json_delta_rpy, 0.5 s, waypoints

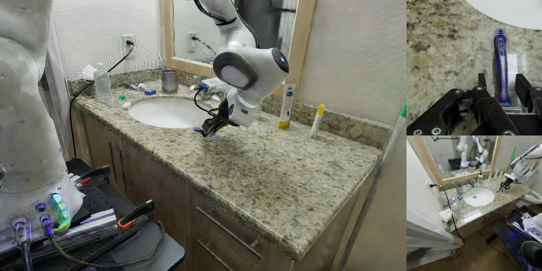R 486 -79 21, -1 64 -77, 100 -4 -4, 39. Camera -88 -580 388, 66 61 -45, 68 -73 2

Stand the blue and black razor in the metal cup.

{"arm": {"position": {"x": 3.1, "y": 4.1, "z": -3.3}, "rotation": {"roll": -0.1, "pitch": -2.6, "yaw": -0.5}}}
